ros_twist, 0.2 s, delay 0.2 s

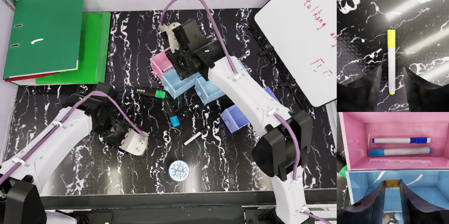R 482 -21 76, 43 30 -85, 57 -82 0, 21. L 257 155 39, -24 -51 -83, -89 46 -2, 34. Camera 141 26 762, 27 0 -96, -2 -100 -1

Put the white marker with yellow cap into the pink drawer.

right_twist: {linear: {x: 0.002, y: -0.010, z: -0.009}, angular: {x: 0.01, y: 0.02, z: 0.00}}
right_gripper: {position: 0.036}
left_twist: {linear: {x: 0.000, y: -0.002, z: 0.002}, angular: {x: 0.00, y: 0.00, z: 0.00}}
left_gripper: {position: 0.034}
